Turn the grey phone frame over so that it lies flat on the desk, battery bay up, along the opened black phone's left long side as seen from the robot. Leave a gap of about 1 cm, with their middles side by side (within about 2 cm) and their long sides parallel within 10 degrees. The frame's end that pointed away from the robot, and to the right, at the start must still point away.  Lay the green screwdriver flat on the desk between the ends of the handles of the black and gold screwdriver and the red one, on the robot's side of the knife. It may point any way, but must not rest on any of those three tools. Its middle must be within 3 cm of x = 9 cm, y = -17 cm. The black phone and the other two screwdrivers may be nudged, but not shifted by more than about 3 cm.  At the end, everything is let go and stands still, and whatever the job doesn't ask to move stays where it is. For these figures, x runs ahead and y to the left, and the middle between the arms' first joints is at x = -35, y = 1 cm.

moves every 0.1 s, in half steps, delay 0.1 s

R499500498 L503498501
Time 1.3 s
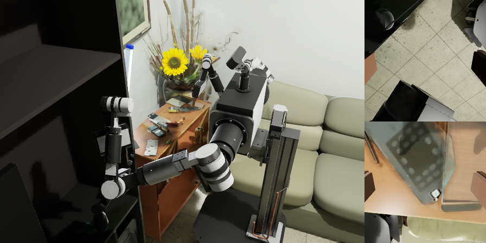C534 R521796747480598508541501591074e575796752 L429743531506600500591495541074e430740489

R498498496500498500500 L505496502
R495496487500492500500 L512490504e496466463
R490494480499490498500 L518486508e493454455
R492494486499492498500e493488514 L512488502
R491494484500492500500e497486519 L515488505
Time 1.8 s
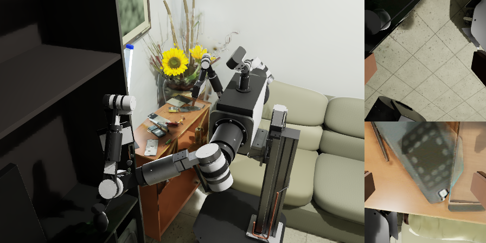C534 R519795743480598506535501594075e573795752 L432741533506600500591494541074e429734485

R492492481500490500500 L520486507498502501500
R492492480500488500500 L518484508e496468491
R489492479499488498500 L519484510e496468491
R489492479499490498500 L517486506
R490492480500490500500e489486511 L518486508
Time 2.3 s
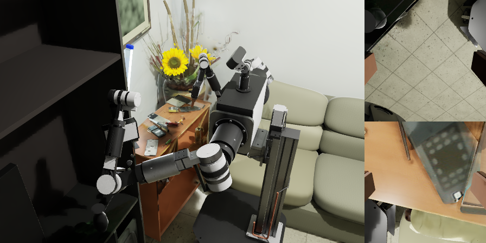C534 R517793738481598504526501597075e569793753 L438737535506600499591495540074e428728485

R489492479500488500500e491484515 L521484509497502499500
R492492480499488498500 L521484509
R492494480499490498500 L518484508
R490494480500490500500 L518484508
R489492479500488500500 L521486509
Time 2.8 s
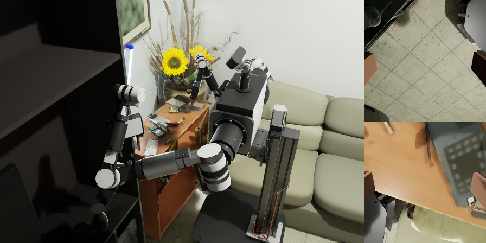C534 R514791731481598501515502599075e565790754 L444732537507600498592495539074e427723488

R491492478499488498500e487484512 L519488510e497494525
R490492480497490499500e489482515 L518490512e498500531
R491492482500490500500 L519492516
R491494478500488500500 L518496517
R491494478499488498500 L518500518
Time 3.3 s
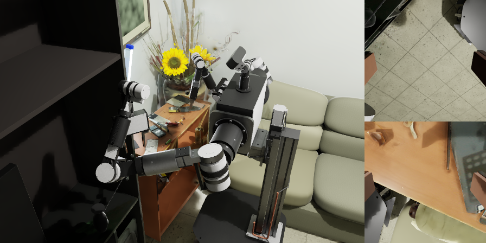C534 R512789726482598498505503600075e561787754 L448730541506600498592495539074e427721493

R490494480499490498500 L516502519499502498500e500508537
R489494479500490500500e486486503 L516502519e499510541
R491496478500490500500e487486505 L520502522
R490500480501492497500 L517502521
R489500479501490497500 L516500519
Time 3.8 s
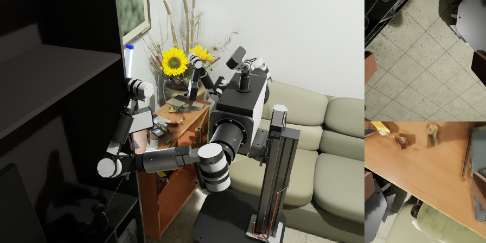C534 R509789719484599497495503600075e556785752 L454731547507600497592494539074e427722502

R491500478502490499500 L519500520e502506538
R491502478502492499500 L516502519e504512542
R489502479502492499500 L517502521499500498500
R489500479502490499500 L517502521
R491500478499490498500 L517502521
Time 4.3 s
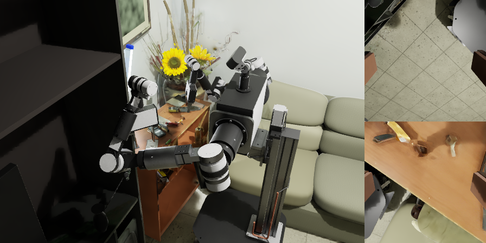C534 R506789714485599497487501599075e552784749 L458731552508600497592494539074e428722509

R491502478499492498500 L516500519e507508538
R489502479502492499500 L518500518e508512542
R489500479502490499500 L520502522
R489500479502490499500 L517502521
R491502478502492499500 L516502519
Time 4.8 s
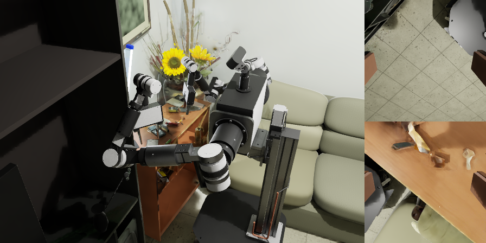C534 R503789708486599496479501598075e548783746 L463732557508600497592494539074e429723517

R491502478501492497500 L516500519499500498500
R489502479499490498500 L519500520e510512541
R489500479500490500500 L519502520e514514544
R491500478502492499500 L517502521
R491502478502492499500 L516502519
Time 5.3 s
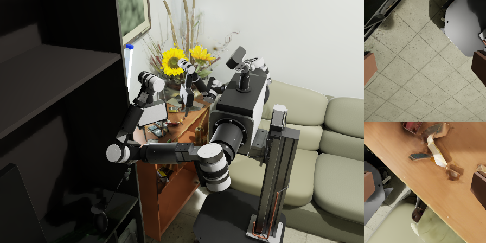C534 R501790702488599496471501596075e545782742 L468732563509600496592493539074e431725526

R488502477502490499500 L516502519
R489502479501490497500 L515502520e512512536
R492500480501492497500 L512506519e515518537
R491500478502492499500 L510510520
R489502479500490500500 L501516519500502500500
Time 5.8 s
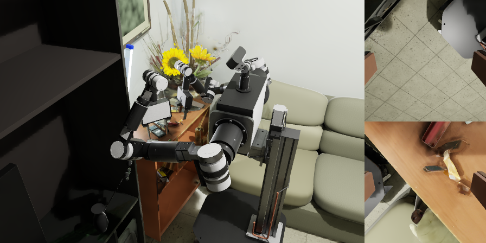C534 R498790695490599496463500593075e541781738 L471733568509600497592493539074e434727533

R489502479500490500500e489504474 L497520519501504502500
R491502478502490499500e487504468 L497520519502504504500
R492502475501492497500 L496518517
R491500478501492497500 L496518517501504502500
R489500479502490499500 L496520517502504504500
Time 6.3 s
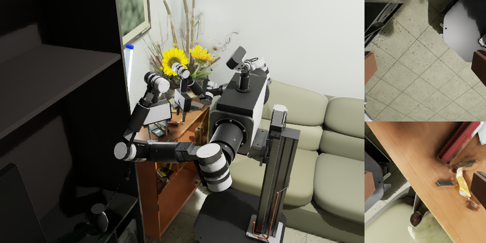C534 R495791689491600496455500589075e538781732 L470739573506600497593495536074e436732537

R489502479502490499500 L497520519e500508500
R491502478500492500500 L496518517501504502500e498504494
R491500478500492500500e492504471 L493518516500504504500
R489500479501490497500e491504467 L497520519502502504500
R490502476501490497500 L496520517501504502500
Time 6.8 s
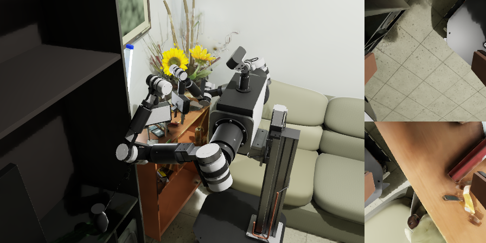C534 R492791683493600496447500585075e535780727 L469744578503600498594498533074e437736538

R492502480502492499500 L496518517501504502500e498506496
R492502480502492499500 L497520519502502504500e497502493
R489500479502490499500 L493520516502502504500
R488500477499490498500e492500469 L496520517501504502500
R491502478499492498500e495504465 L496518517501504502500
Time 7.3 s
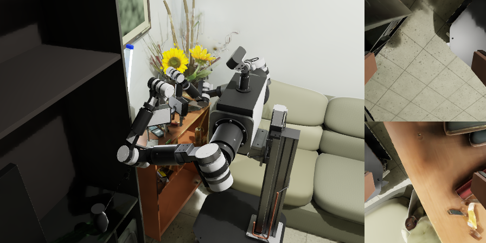C534 R489791677494600496440500580075e532778722 L467750583500600499595500530074e439739539

R492502475502492499500 L496518517502504504500
R491500478502492499500 L496520517
R489500479502490499500 L496520517501502502500e501506497
R489502479502490499500 L494520517502504504500e499506498
R491502478499492498500e496502469 L494520517
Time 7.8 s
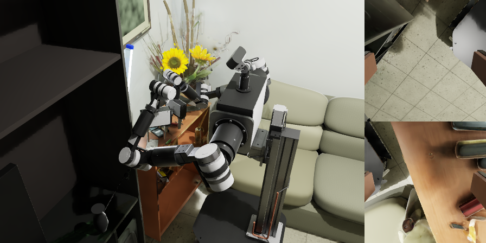C534 R487792671495600497434499575075e530777716 L466755588497600501596503527074e440743540

R491502478499492498500e496504465 L497520519501502502500
R490502476502490499500 L496518517502504504500
R491500478502490499500 L495518515
R492502480501492497500 L496520517501502502500
R490504480501492497500 L497520519502504504500e513522512
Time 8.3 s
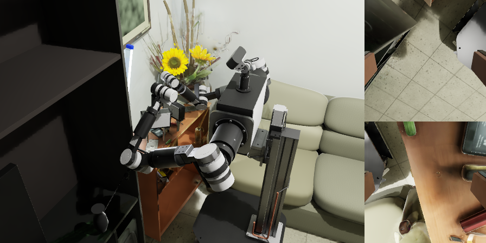C534 R484793664498600498427500569075e528777709 L465760593494600502597506525074e441746541

R489504479500490500500e498500473 L496518517e514524514
R491504478500490500500e500504468 L496520517501504502500
R494504479501492497500 L496520517
R492504481502494499500 L497516514500502504500
R491504484502494499500 L496514512e513518510
